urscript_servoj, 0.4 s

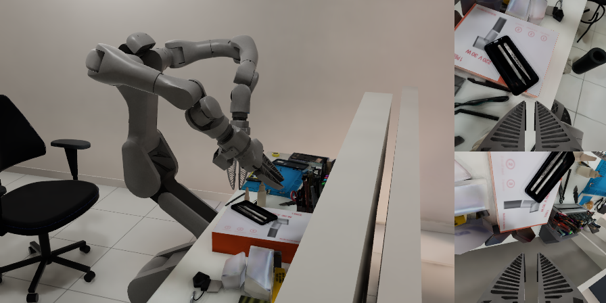R joints 51 -67 -152 -82 -63 38 -20, 643 -338 259, 55 45 -71, -22 89 40, 24. L joints -15 19 107 -98 -115 52 14, 437 -131 127, 9 -37 -93, -91 -40 7, 17. Camera 964 -1665 852, -32 88 -34, 94 34 0
servoj([0.8943, -1.1724, -2.6583, -1.4310, -1.0917, 0.6644, -0.3502]) # right
rq_move(205) # right
servoj([-0.2667, 0.3327, 1.8705, -1.7181, -2.0153, 0.9003, 0.2527]) # left
rq_move(220) # left

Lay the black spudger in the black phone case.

rq_move(203) # right
servoj([-0.2310, 0.5657, 1.8821, -1.9562, -1.6445, 0.8895, -0.0152]) # left
rq_move(218) # left
